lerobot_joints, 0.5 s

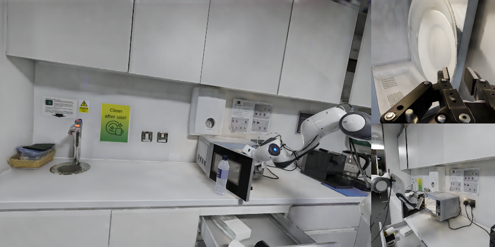R joints -28 17 30 -114 -117 165 27, 722 36 122, 82 -14 -55, -54 9 -84, 27. Camera -114 973 488, 86 -51 -10, -50 -86 12
{"j1.pos": -28.4, "j2.pos": 17.1, "j3.pos": 30.3, "j4.pos": -114.2, "j5.pos": -116.9, "j6.pos": 165.2, "j7.pos": 26.5, "grip.pos": 31}

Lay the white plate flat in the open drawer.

{"j1.pos": -26.6, "j2.pos": 27.8, "j3.pos": 29.6, "j4.pos": -105.3, "j5.pos": -119.6, "j6.pos": 162.5, "j7.pos": 24.8, "grip.pos": 31}
